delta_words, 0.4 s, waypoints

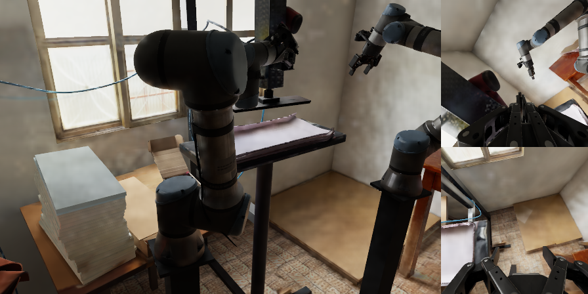R 642 263 1528, -18 90 40, 92 1 39, 88. L 257 115 1195, 65 -1 76, 51 75 -43, 7. Camera 824, 0 38 92, 100 0 0

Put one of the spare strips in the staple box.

L right 24 up 26 near 18 tipaway 0 close 7
